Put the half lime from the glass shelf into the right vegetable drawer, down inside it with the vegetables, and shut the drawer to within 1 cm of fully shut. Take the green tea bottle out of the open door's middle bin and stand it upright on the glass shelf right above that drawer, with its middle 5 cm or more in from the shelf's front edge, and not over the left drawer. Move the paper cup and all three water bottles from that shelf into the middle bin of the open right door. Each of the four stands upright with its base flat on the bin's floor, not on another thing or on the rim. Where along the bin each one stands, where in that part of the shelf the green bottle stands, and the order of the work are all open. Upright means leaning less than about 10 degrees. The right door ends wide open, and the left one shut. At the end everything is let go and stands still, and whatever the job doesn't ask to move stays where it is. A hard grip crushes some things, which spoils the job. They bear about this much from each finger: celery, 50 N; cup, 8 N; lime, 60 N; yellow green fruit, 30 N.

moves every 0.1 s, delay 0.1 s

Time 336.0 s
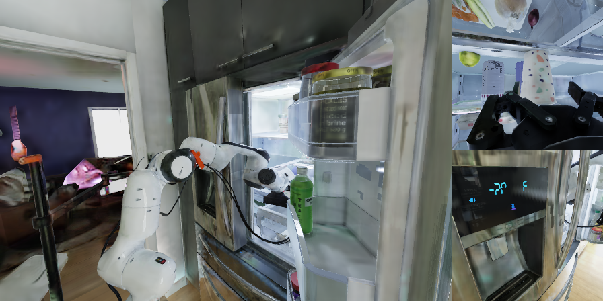C509 R579595504545545577414499551087e450535410

R517507522497495501500
R514507521498496502500
R512506521498497502500
R510505517498498502500
R509505514498499502500
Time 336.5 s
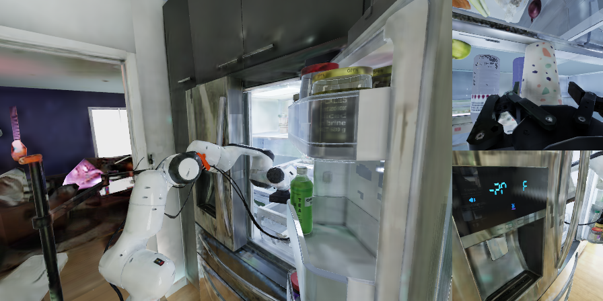C509 R584595509542545579411501546087e454538415

R508505512498499503500
R507505512499499503500
R507505512499499503500
R507506512499500503500
R506506511498500503500
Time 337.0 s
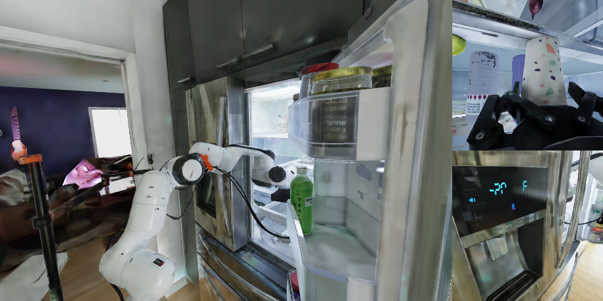C509 R586595513541545579411501546087e456541418

R504506509498500503500
R503505506498500503500
R502505504499500503500
R501505503499500503500
R501505503499500503500
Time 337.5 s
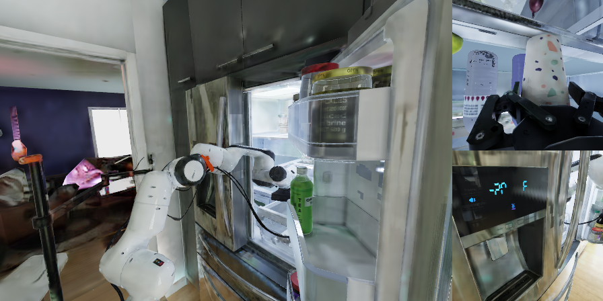C509 R587595514541545579411501546087e457542420

R500504503
R500503502
R500502501
hold
hold
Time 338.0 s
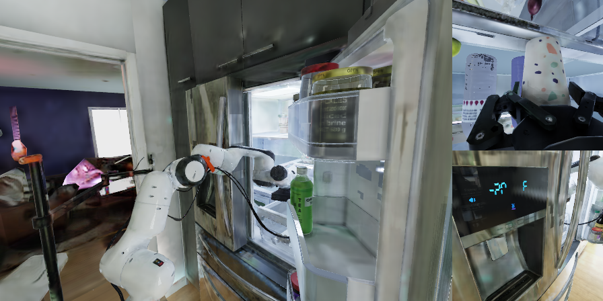C509 R587597515540547578411499546087e457543420

R500499500500499500493
R500499500500499500493
R500499500500500500494
hold
hold
